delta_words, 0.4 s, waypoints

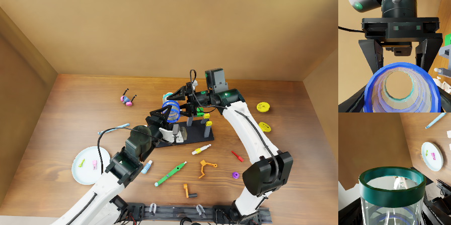R 10 573 356, -96 27 -3, 27 90 -34, 58. L 6 554 303, 54 15 83, 27 90 -33, 58. Camera 895, 0 87 49, 100 0 0

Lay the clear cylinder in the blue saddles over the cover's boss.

R near 1 tipaway 1 close 11 L left 2 down 3 away 2 ccw 1 close 12
